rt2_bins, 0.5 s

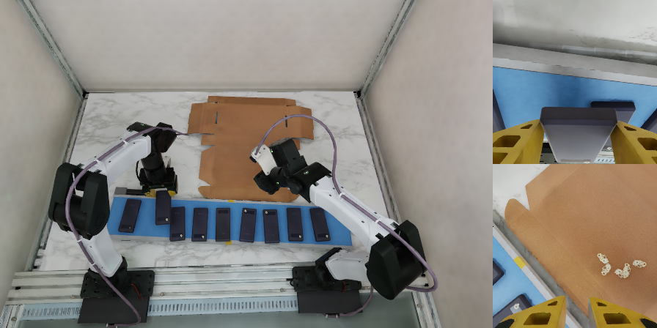R 275 -115 148, 44 41 -80, 69 -72 1, 15. L 251 190 83, -23 -3 -97, 7 -100 1, 45. Camera -157 -26 977, 50 -5 -87, -3 -100 4

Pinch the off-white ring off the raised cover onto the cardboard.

0 118 201 127 129 128 129 216 184 57 136 132 116 215 255
